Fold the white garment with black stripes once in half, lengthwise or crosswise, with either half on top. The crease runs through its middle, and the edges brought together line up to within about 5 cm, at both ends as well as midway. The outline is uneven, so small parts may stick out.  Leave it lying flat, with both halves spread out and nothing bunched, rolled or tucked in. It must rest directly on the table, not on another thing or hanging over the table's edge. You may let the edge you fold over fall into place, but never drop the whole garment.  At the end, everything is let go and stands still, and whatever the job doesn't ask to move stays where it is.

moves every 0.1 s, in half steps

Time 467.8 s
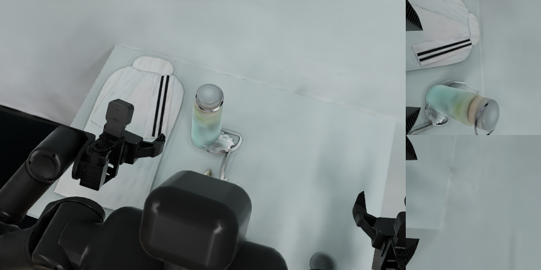C559 R603765376507526596600498493094e556788260 L466768418535558574590501457095e384771346

L494508493498510507460
L485514486498522513460
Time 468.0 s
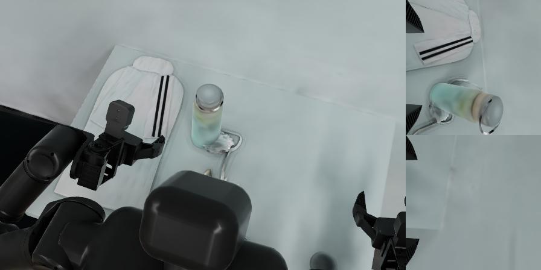C559 R603765376507526596600498493094e556788260 L466769416538560571587503451082e383770346

L481512491500516513460
L481512493499512511476e477476492
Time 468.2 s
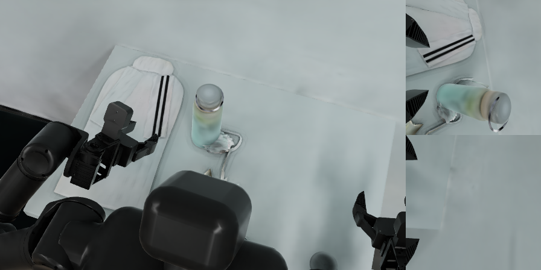C559 R603765376507526596600498493094e556788260 L464770415540561568584506446055e381768345

L483516486497514511492e478476488
L476518489497512511500
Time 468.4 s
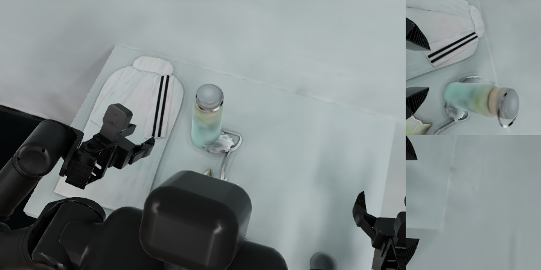C559 R603765376507526596600498493094e556788260 L462772414540564566581509442051e379766344

L479518485498514509500
L479516487498514509500
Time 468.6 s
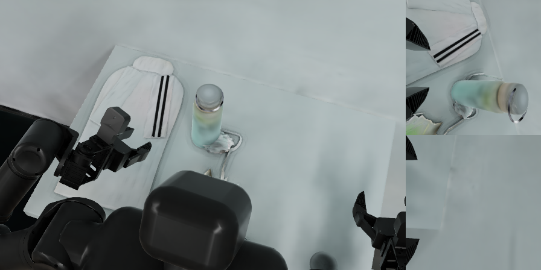C559 R603765376507526596600498493094e556788260 L460774412542566563577511437051e379767343

L479516487499514511500e486486488
L479514487499514511500e483484486
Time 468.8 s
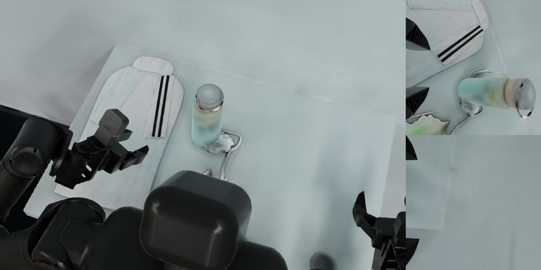C559 R603765376507526596600498493094e556788260 L458776410543567560573513433051e379766342

L478516484499514511500
L481516485499514511500
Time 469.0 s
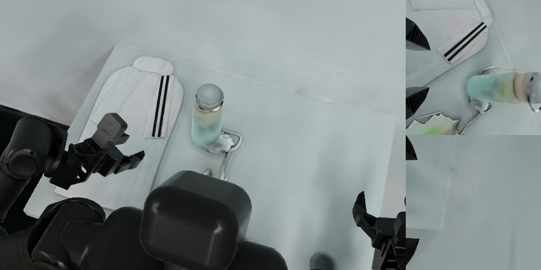C559 R603765376507526596600498493094e556788260 L457778409544569557568516429051e378765341

L482514489498512509500e475472472
L477516486499514511500
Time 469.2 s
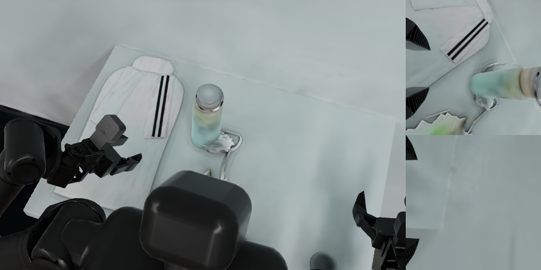C559 R603765376507526596600498493094e556788260 L455779408544571555565517426051e376764339

L478518482500514513500
L480518481500514513500e482480462
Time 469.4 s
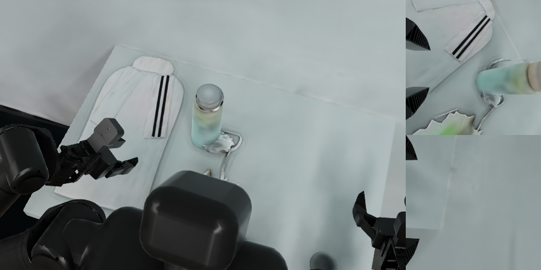C559 R603765376507526596600498493094e556788260 L453781406544573552559519422051e374761334

L482518480497514511500e480472454
L481518479497514511500
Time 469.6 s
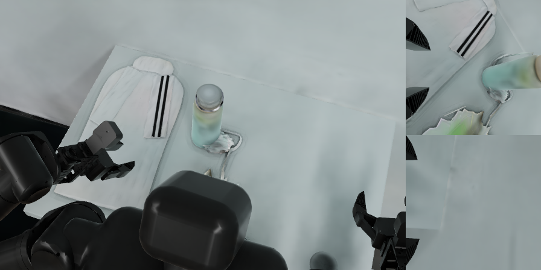C559 R603765376507526596600498493094e556788260 L451782405544575549555521419051e372758330

L482520480497516511500
L483522478497516511500e470426440
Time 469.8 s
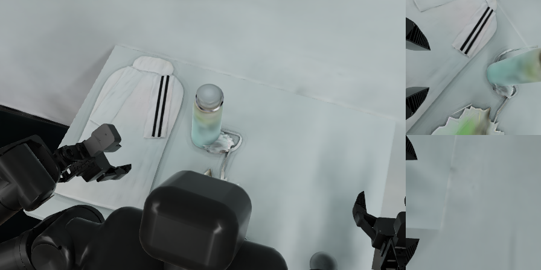C559 R603765376507526596600498493094e556788260 L449783403544576547549523416051e369753324

L482526476497516511500e472424448
L478528475495514512500
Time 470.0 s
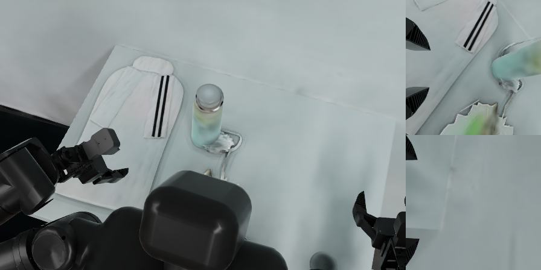C559 R603765376507526596600498493094e556788260 L447786402544578544543525413051e367746319

L480526475495514512500
L481522479497514511500
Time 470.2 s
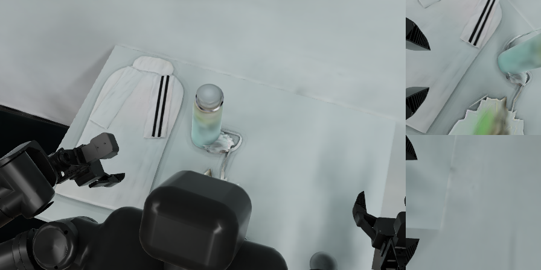C559 R603765376507526596600498493094e556788260 L446787400543580542539525411051e366742317

L481522479495514510500
L482522480495514510500e492446480
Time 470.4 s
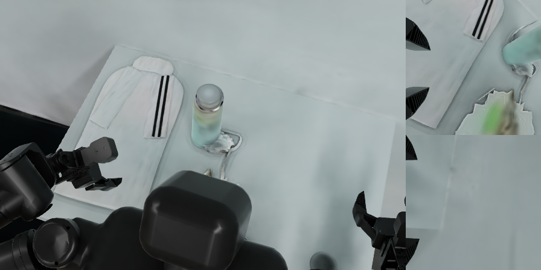C559 R603765376507526596600498493094e556788260 L444789398542582538532526409051e365737313

L480522483497514509500e494446481
L480524481497516511500
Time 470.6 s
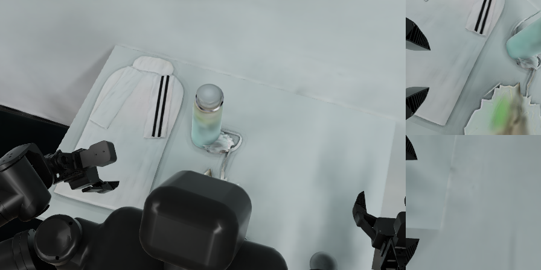C559 R603765376507526596600498493094e556788260 L442791396541584535525527407051e365732312

L480524481495514512500
L480524481495514510500
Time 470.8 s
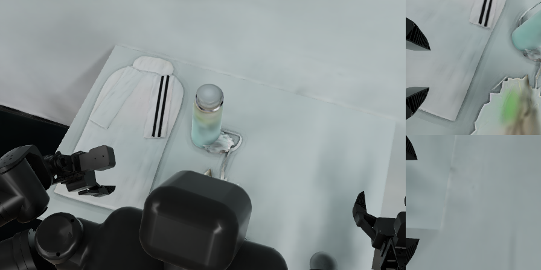C559 R603765376507526596600498493094e556788260 L440794395540586532519526405051e365729311

L483522484497514509500
L480524483497514509500
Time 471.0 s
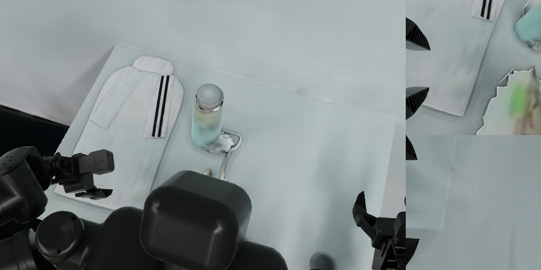C559 R603765376507526596600498493094e556788260 L438796393539588529513526404051e365726310

L483522484497514509500
L483522486497512509500
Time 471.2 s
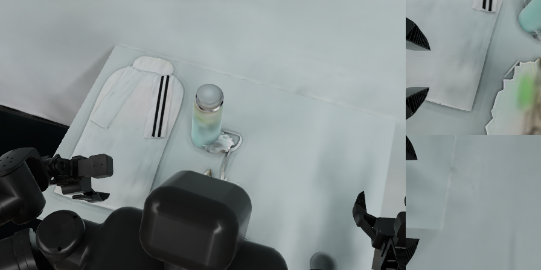C559 R603765376507526596600498493094e556788260 L437798392537589526507526404051e365724310

L486518488498510509500
L488516489498510507500e498474507
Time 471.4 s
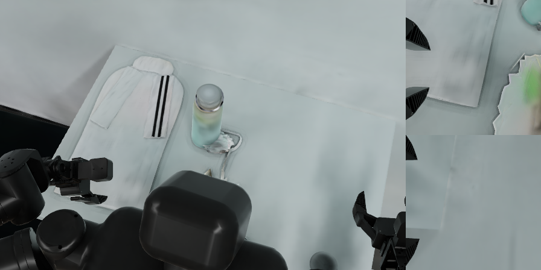C559 R603765376507526596600498493094e556788260 L436800391535590525503525403051e364722310

L491516490497510505500e498474509
L489514493498508507500
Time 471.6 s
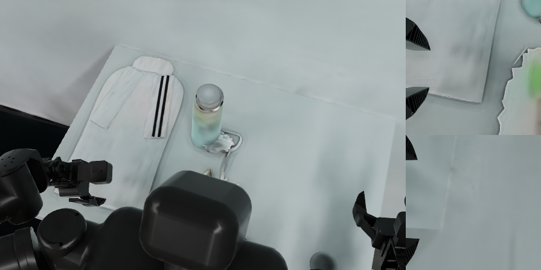C559 R603765376507526596600498493094e556788260 L435801390534591523499525403051e364719311

L492514494500506506500
L494512493499508504500
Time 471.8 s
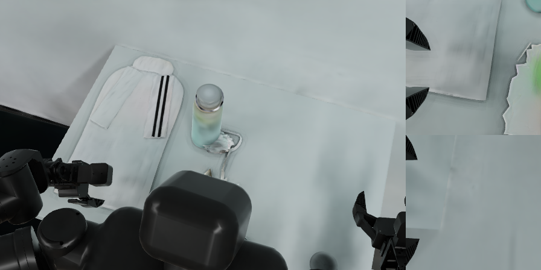C559 R603765376507526596600498493094e556788260 L434802389533592522496525403051e364719312

L496512493497508503500
L494512493497506505500
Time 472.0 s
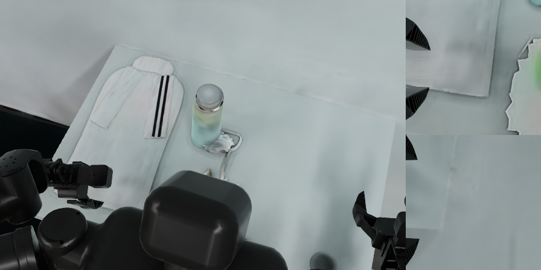C559 R603765376507526596600498493094e556788260 L433803389532592521493524403051e364718312

L494510495499504504500
L496508495499504502500
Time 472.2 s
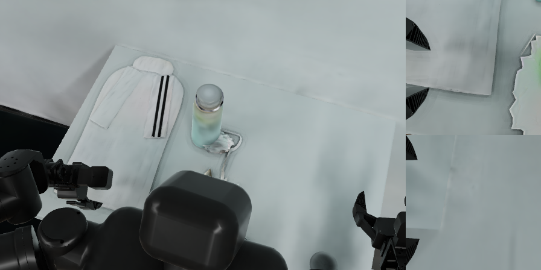C559 R603765376507526596600498493094e556788260 L433804388531593520492524403051e364717313

L498508494499506502500
L496508495
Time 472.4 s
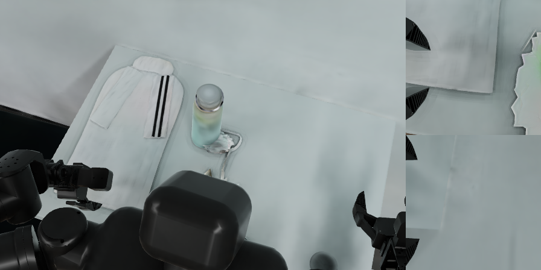C559 R603765376507526596600498493094e556788260 L432805388531593520490524403051e364717313

L497506497
L497506497499504502500
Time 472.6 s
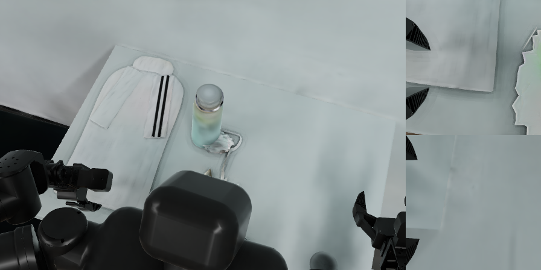C559 R603765376507526596600498493094e556788260 L432805388531593519489523403051e364717313

L497506497499506504500
L497506497499508504500
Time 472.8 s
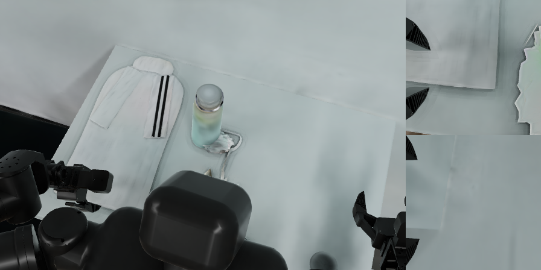C559 R603765376507526596600498493094e556788260 L432806387529594518486523404051e364716314

L497506497499508504500
L497506497497508505500
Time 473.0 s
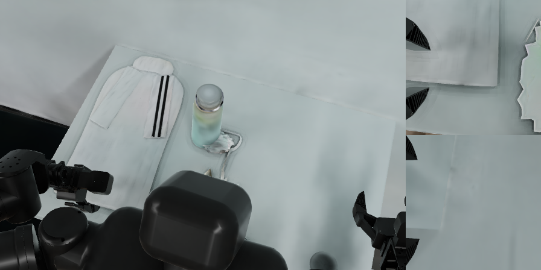C559 R603765376507526596600498493094e556788260 L431806387528594517483522404051e364716315

L497506497497508505500
L496506499500506506500
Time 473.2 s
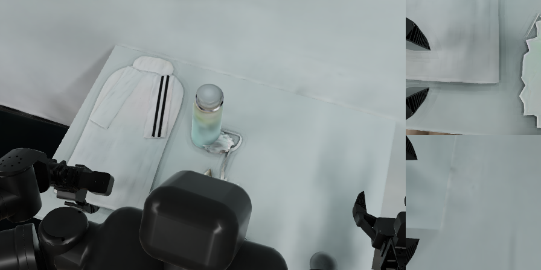C559 R603765376507526596600498493094e556788260 L431807387527595516480521404051e364716316

L497506497500506506500
L499504496499506504500
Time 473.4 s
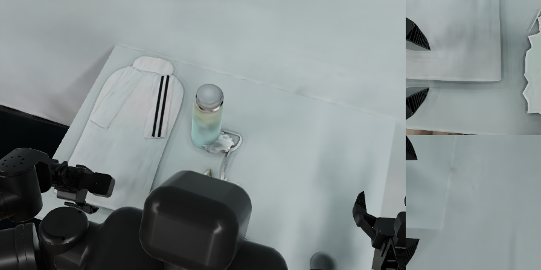C559 R603765376507526596600498493094e556788260 L431807387525596515478521405051e363716317

hold
hold
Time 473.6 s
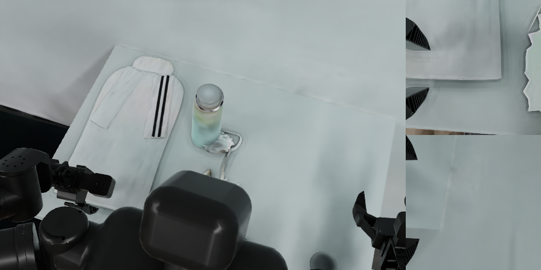C559 R603765376507526596600498493094e556788260 L431808386525596515477521405051e363716318

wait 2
L502502499
L501506498
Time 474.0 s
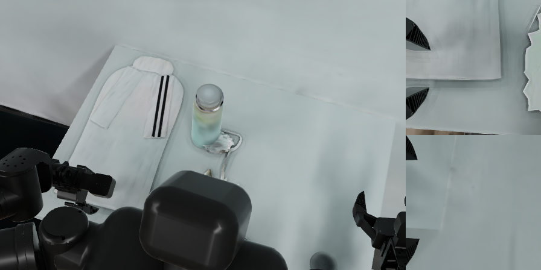C559 R603765376507526596600498493094e556788260 L431808386525596515477521405051e363716318

L501506496
L502506493
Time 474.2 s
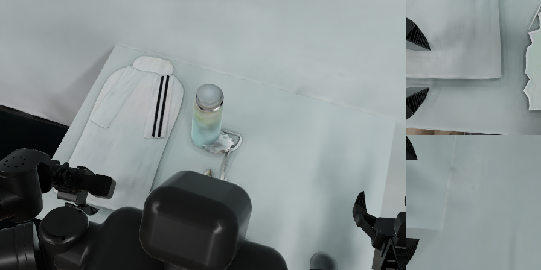C559 R603765376507526596600498493094e556788260 L431808386525596515477521405051e363715318

L503506495
L503506495
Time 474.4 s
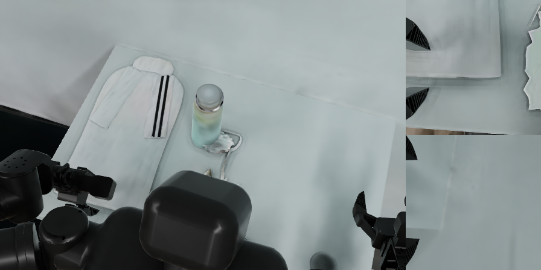C559 R603765376507526596600498493094e556788260 L431809386525596515477521405051e363715318

L503506495
L503508497
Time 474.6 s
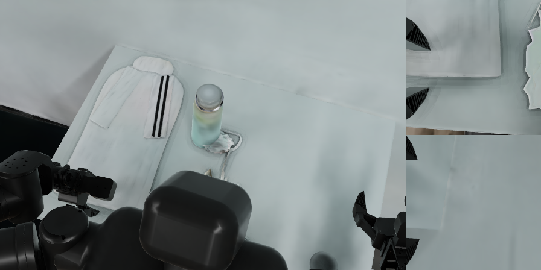C559 R603765376507526596600498493094e556788260 L431809385525596515477521405051e363715318

L501508498
L499508498
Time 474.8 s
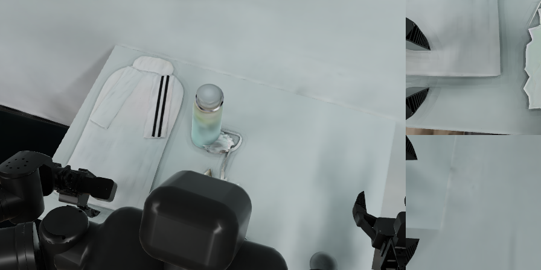C559 R603765376507526596600498493094e556788260 L431810385525596515477521405051e363716319

L500506500
L502506499
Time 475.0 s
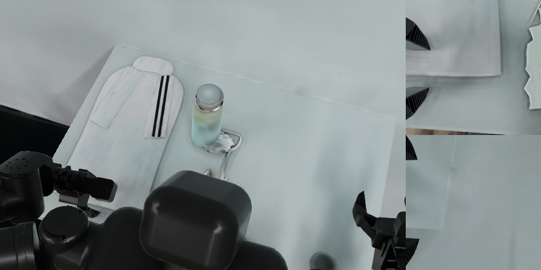C559 R603765376507526596600498493094e556788260 L432811385525596515477521405051e363716319

L500508500
L499510498
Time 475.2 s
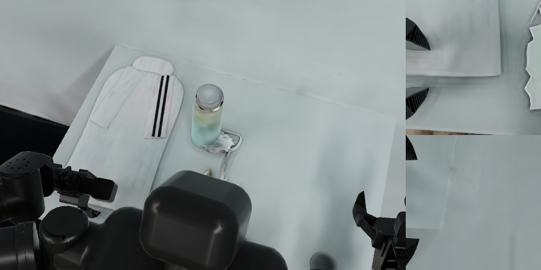C559 R603765376507526596600498493094e556788260 L432811385525596515477521405051e363716320

L499508498
L499508498
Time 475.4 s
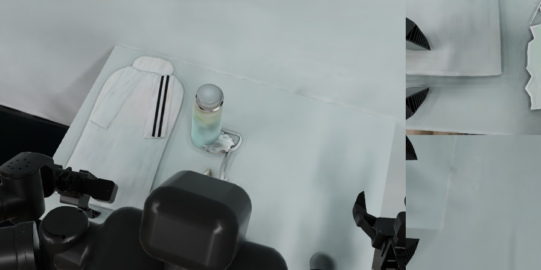C559 R603765376507526596600498493094e556788260 L432812385525596515477521405051e363716320

L498508499
L498508499
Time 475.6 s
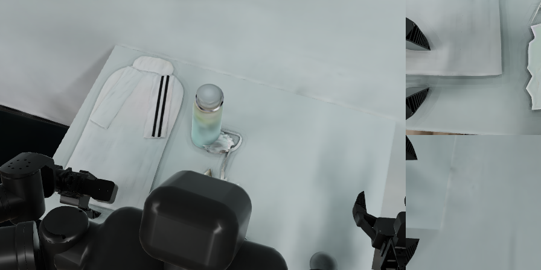C559 R603765376507526596600498493094e556788260 L432812385525596515477521405051e363716320

L499508498
L500500500
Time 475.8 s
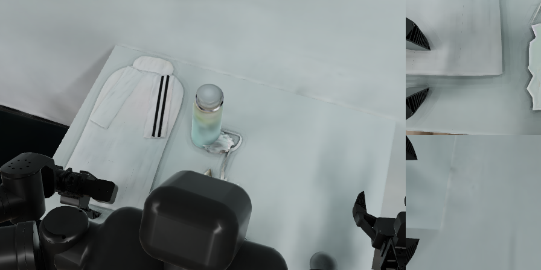C559 R603765376507526596600498493094e556788260 L432813385525596515477521405051e363716321

L500500500
hold
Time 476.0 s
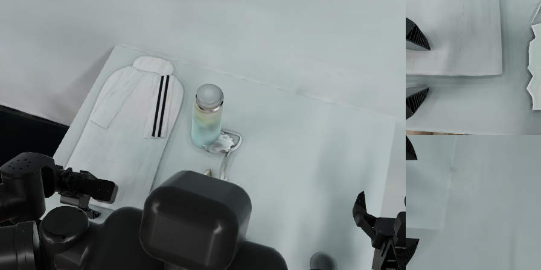C559 R603765376507526596600498493094e556788260 L432813385525596515477521405051e363716321

hold
L500500500500500500460
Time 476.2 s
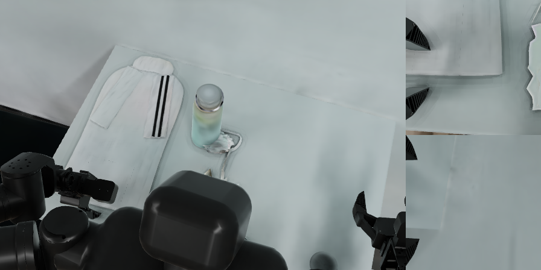C559 R603765376507526596600498493094e556788260 L432813385525596515476521405047e363716321

L500500500500500500460
L499500498500500500460
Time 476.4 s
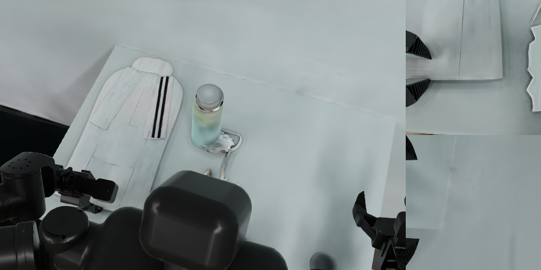C559 R603765376507526596600498493094e556788260 L432812386525596516476522405026e363716321

L499502496500500500475
L497502497498500501482
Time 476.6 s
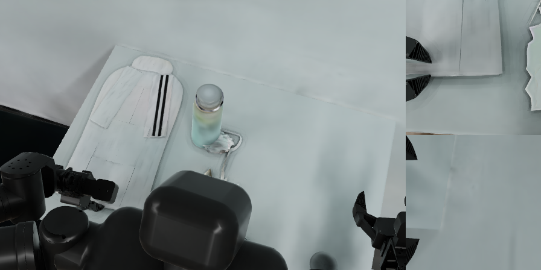C559 R603765376507526596600498493094e556788260 L432812386525595516476522405012e363716321

L497504497498498501486
L495504497498498501491
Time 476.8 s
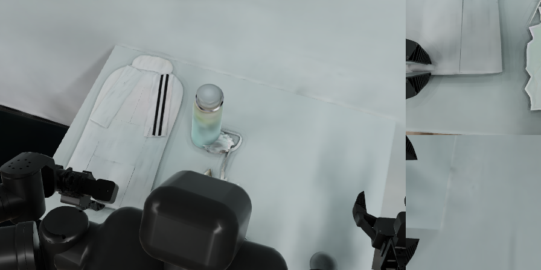C559 R603765376507526596600498493094e556788260 L432812386525595516476522405009e363716321

L495502497498498501491
L495502497498498501491
L495502497
L495502497
L495504497
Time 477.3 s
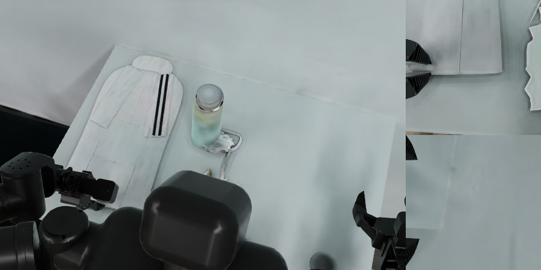C559 R603765376507526596600498493094e556788260 L432812386525596515476522405009e363716320

L496482499
L496460501
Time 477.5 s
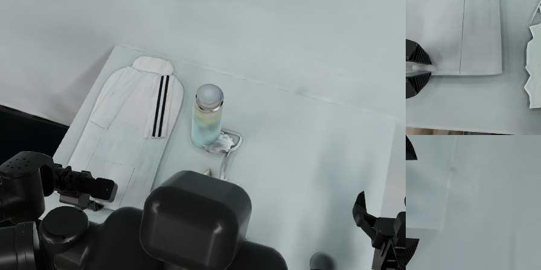C559 R603765376507526596600498493094e556788260 L432811385525596514477520405009e363716320

L503428516
L506410525
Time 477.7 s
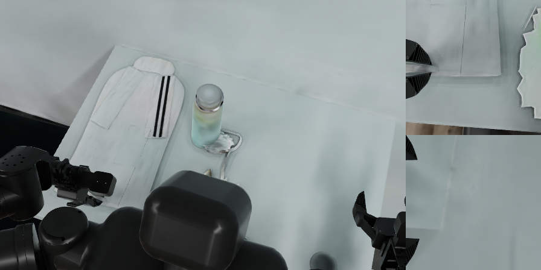C559 R603765376507526596600498493094e556788260 L432802386525596513477518404009e363716317

L509396537
L509388545506500500492
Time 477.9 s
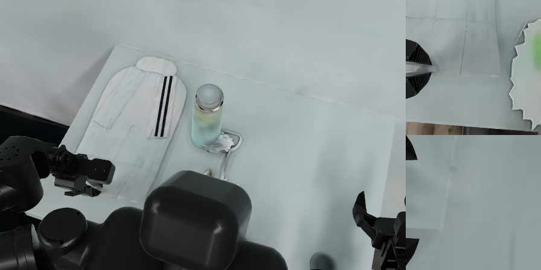C559 R603765376507526596600498493094e556788260 L432792388525596512477518404009e363717317

L511382549508500500492
L511382549508500500492
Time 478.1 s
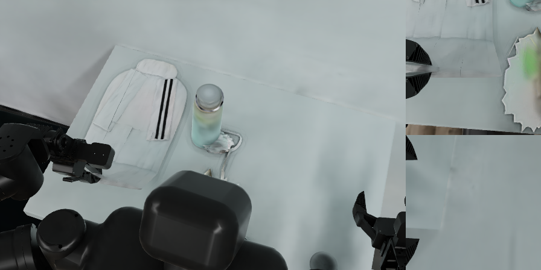C559 R603765376507526596600498493094e556788260 L434781392525596513477519404009e363719320

L510384553508500500492
L511386557508500498492
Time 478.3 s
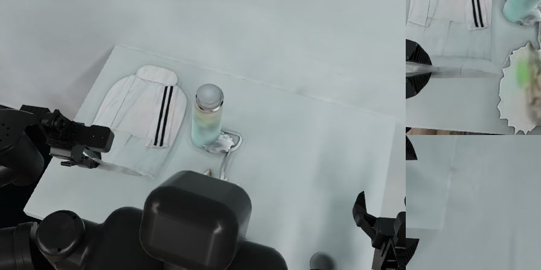C559 R603765376507526596600498493094e556788260 L435769397525596514477520405009e363720327

L514394567506500498492
L516398575
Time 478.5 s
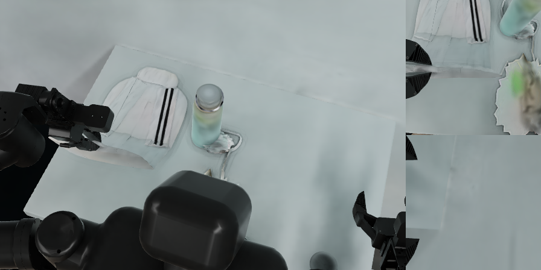C559 R603765376507526596600498493094e556788260 L435762402525596515477521405009e363720334

L522416585506502498492
L523430597
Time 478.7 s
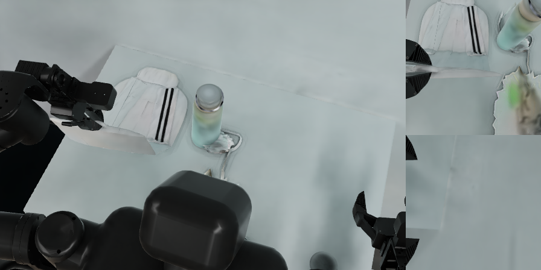C559 R603765376507526596600498493094e556788260 L438751413525595516476523405009e365719347

L517462570
L510486541
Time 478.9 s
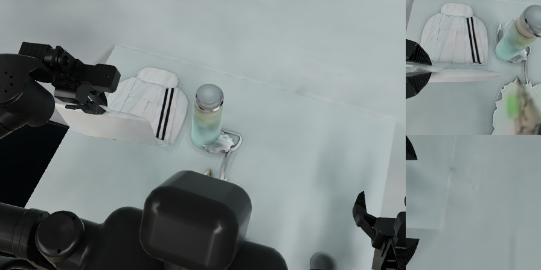C559 R603765376507526596600498493094e556788260 L440748419526595517476523406009e368718354

L507494529
L507494529
